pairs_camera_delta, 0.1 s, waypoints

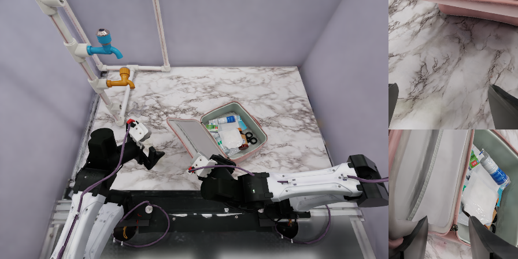R 74 112 717, -37 -49 79, 55 -80 -24, 41. L -145 54 719, 70 -37 61, 66 65 -37, 89. Camera 852, 0 -49 -87

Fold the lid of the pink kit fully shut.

R: position x=+35 y=-29 z=-13 rotation rx=-12.2 ry=-14.1 rz=+21.3 grip=-1 | L: position x=+0 y=+0 z=+0 rotation rx=-0.2 ry=-0.2 rz=+0.0
